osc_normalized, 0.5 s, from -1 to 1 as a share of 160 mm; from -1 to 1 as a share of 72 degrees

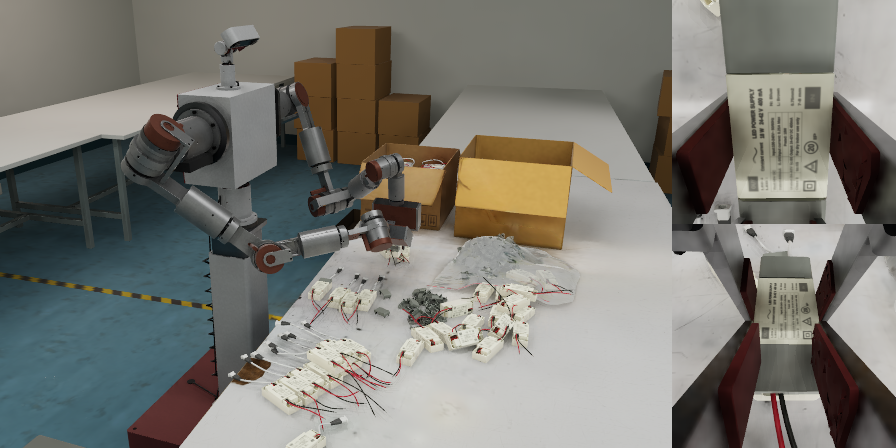R 457 211 110, 1 82 -57, 100 -1 0, 24. L 458 257 89, -1 19 -98, 100 -1 -1, 39. Camera 944 -1676 885, -32 88 -34, 94 34 0

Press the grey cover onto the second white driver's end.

[0.035, -0.487, 0.117, -0.037, 0.007, -0.066, -0.28, -0.262, 0.161, 0.000, -0.002, -0.003, 0.204, 1.00]
